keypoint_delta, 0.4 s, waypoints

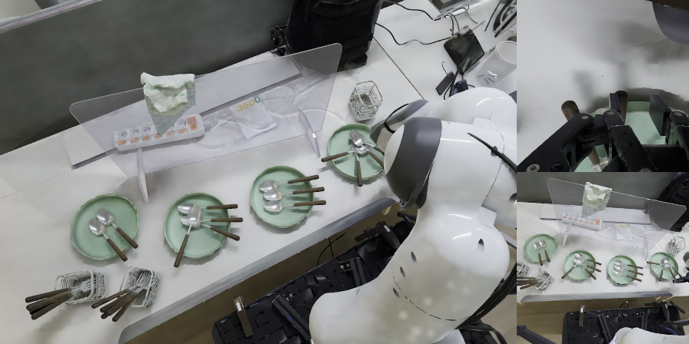R 427 977 406, -7 99 7, -81 -2 -59, 36. Camera 1039, 0 92 38, 100 0 0

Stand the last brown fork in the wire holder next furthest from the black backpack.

R504517508506499505499500498
